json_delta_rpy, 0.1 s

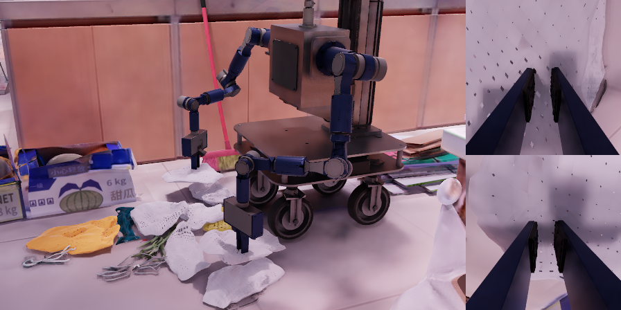R 334 -381 114, 0 0 -100, 72 69 0, 14. L 377 326 90, 0 0 -100, -29 96 0, 14. Camera 906 1671 960, -32 -88 -34, -94 35 0

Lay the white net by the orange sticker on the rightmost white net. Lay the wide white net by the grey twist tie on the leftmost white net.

{"right": {"position": {"x": -17.3, "y": -9.9, "z": -8.0}, "rotation": {"roll": -0.5, "pitch": 0.6, "yaw": 1.8}, "grip": 0.00}, "left": {"position": {"x": 9.1, "y": 21.3, "z": 0.3}, "rotation": {"roll": 0.1, "pitch": -0.3, "yaw": -0.6}, "grip": 0.00}}
